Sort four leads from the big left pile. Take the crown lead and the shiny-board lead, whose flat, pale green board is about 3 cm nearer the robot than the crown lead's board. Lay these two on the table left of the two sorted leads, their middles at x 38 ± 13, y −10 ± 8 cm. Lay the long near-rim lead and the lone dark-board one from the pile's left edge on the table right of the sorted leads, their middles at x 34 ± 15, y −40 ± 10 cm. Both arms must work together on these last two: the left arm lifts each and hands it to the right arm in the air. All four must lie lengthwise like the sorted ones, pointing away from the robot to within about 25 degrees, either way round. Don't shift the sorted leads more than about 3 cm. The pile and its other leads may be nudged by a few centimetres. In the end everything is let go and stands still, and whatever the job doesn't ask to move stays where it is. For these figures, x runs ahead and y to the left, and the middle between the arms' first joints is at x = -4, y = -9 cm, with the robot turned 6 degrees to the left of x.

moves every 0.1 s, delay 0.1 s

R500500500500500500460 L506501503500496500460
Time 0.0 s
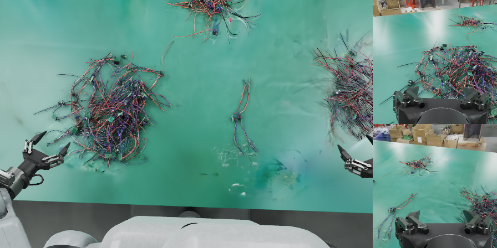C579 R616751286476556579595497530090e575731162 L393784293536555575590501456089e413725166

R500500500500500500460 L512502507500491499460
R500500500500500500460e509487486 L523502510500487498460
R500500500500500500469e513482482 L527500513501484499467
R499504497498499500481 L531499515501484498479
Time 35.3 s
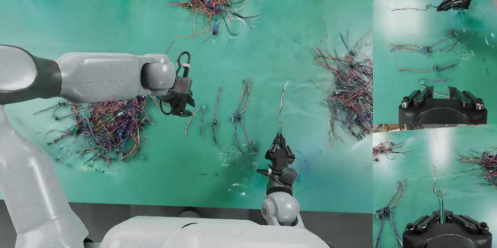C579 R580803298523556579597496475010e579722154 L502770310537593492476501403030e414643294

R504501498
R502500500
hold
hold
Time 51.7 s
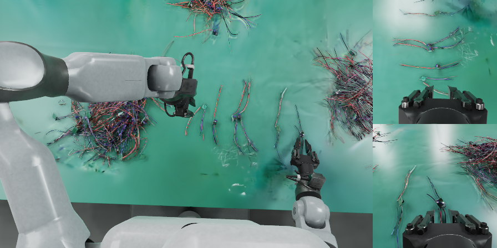C579 R603814295519557580598496480031e580722154 L502770311533594496483501401030e418641295

R500459497e509480484
R500457497e509479485
R499461497
R500477497
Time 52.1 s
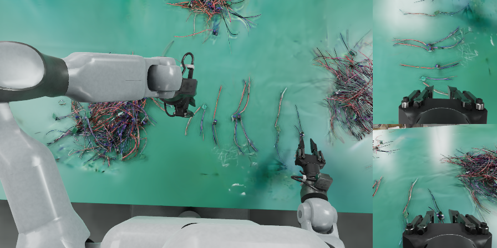C579 R602800293519557580598496479031e582717150 L502770311533594496483501401030e418641295

R501491499
hold
hold
hold
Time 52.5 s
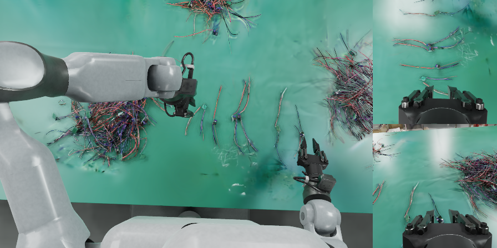C579 R602796293519557580598496480031e583714148 L502770311533594496483501401030e418641295

hold
hold
hold
hold
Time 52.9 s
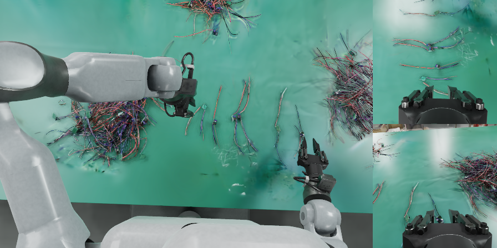C579 R603796293519557580598495480031e583714148 L502770311533594496483501401030e418641295

hold
hold
hold
hold
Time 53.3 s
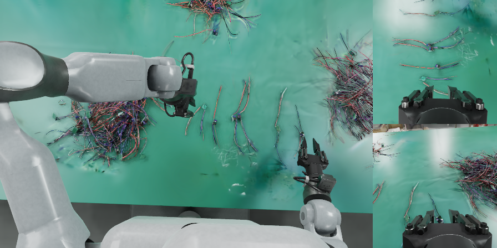C579 R603796293519557580598495480031e583714148 L502770311533594496483501401030e418641295

hold
hold
hold
hold
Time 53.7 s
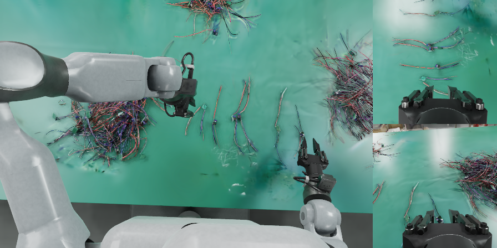C579 R603796293519557580598495480031e583714148 L502770311533594496483501401030e418641295

done
